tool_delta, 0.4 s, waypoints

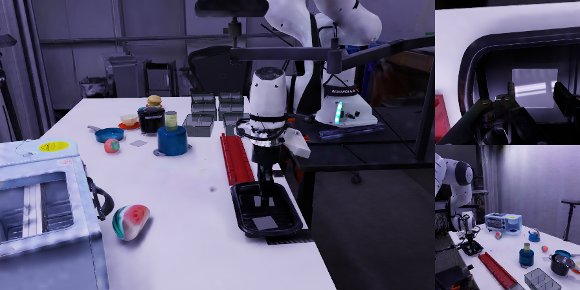R 124 513 864, 1 100 1, 0 1 -100, 49. Camera 534, 0 38 92, 100 0 0

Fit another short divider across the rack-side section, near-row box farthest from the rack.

R453442421499497495486
